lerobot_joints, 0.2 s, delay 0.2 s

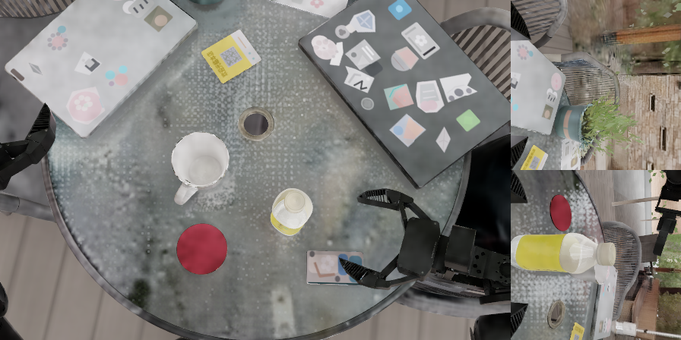R joints 25 -28 -11 -133 -14 20 67, 313 -124 99, 28 92 -29, 96 -29 0, 94. L joints 0 10 30 -146 -2 69 -46, 473 345 208, 93 -24 -27, -24 -97 0, 94. Camera 205 3 873, 24 1 -97, 3 -100 0
{"right_j1.pos": 25.5, "right_j2.pos": -27.8, "right_j3.pos": -11.4, "right_j4.pos": -133.1, "right_j5.pos": -14.3, "right_j6.pos": 20.0, "right_j7.pos": 67.2, "right_grip.pos": 100, "left_j1.pos": -0.4, "left_j2.pos": 10.3, "left_j3.pos": 29.5, "left_j4.pos": -146.1, "left_j5.pos": -2.0, "left_j6.pos": 68.7, "left_j7.pos": -46.0, "left_grip.pos": 100}

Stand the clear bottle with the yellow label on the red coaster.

{"right_j1.pos": 24.9, "right_j2.pos": -27.7, "right_j3.pos": -9.7, "right_j4.pos": -130.9, "right_j5.pos": -13.3, "right_j6.pos": 18.0, "right_j7.pos": 67.3, "right_grip.pos": 100, "left_j1.pos": -0.4, "left_j2.pos": 10.3, "left_j3.pos": 29.5, "left_j4.pos": -146.1, "left_j5.pos": -2.0, "left_j6.pos": 68.7, "left_j7.pos": -46.0, "left_grip.pos": 100}
